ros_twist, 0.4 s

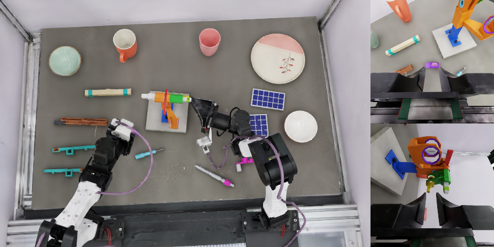R 409 -56 134, 35 94 -1, -2 2 100, 27. L 324 183 98, 80 -35 -48, -45 -89 -10, 38. Camera -14 -11 1441, 26 -1 -97, -5 -100 0

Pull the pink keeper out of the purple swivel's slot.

right_twist: {linear: {x: 0.000, y: 0.000, z: 0.000}, angular: {x: 0.00, y: 0.00, z: 0.00}}
right_gripper: {position: 0.028}
left_twist: {linear: {x: -0.007, y: 0.002, z: -0.028}, angular: {x: 0.03, y: 0.03, z: -0.02}}
left_gripper: {position: 0.039}
